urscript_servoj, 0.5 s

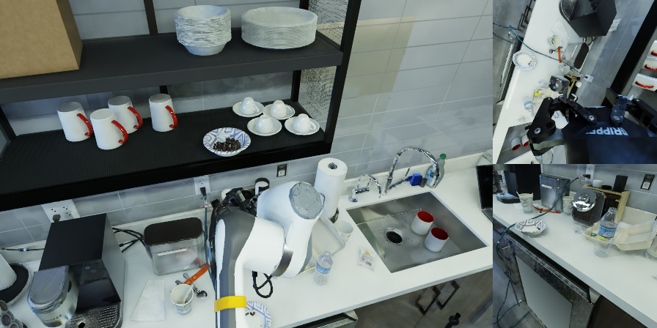R joints -10 -21 -10 -92 22 105 41, 513 -117 622, 63 21 -75, 65 39 65, 88. Camera -65 18 1287, 75 -20 -63, -26 -97 0
servoj([-0.1817, -0.3701, -0.1749, -1.6089, 0.3801, 1.8267, 0.7190])
rq_move(0)

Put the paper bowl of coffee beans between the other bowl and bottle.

servoj([-0.1945, -0.1111, -0.1817, -1.2855, 0.4474, 2.0193, 0.9751])
